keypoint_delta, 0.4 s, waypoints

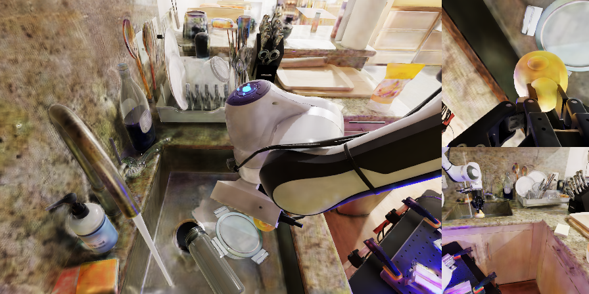R 125 489 290, 24 97 1, -81 20 55, 25. Camera 669, 1 68 73, 100 -2 0

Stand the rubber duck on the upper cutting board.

R530427634480504535514495496
